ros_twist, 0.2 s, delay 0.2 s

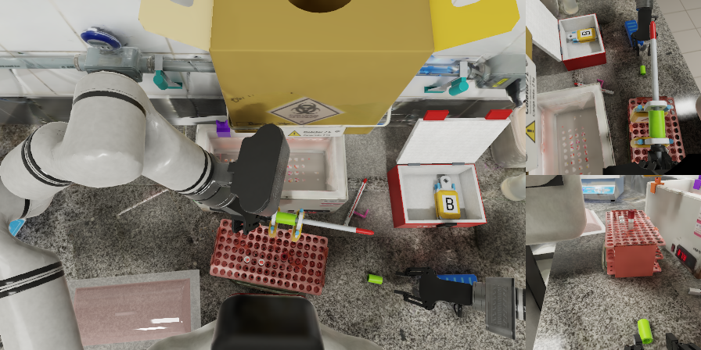R 131 -312 56, 15 78 -60, 98 -18 0, 33. L 246 9 295, -8 -39 -92, -98 20 0, 8. Camera 149 5 845, 29 0 -96, 1 -100 0

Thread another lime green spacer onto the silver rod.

right_twist: {linear: {x: 0.011, y: 0.047, z: -0.037}, angular: {x: 0.00, y: -0.02, z: 0.05}}
right_gripper: {position: 0.032}
left_twist: {linear: {x: 0.000, y: 0.000, z: 0.000}, angular: {x: 0.00, y: 0.00, z: 0.00}}
left_gripper: {position: 0.000}
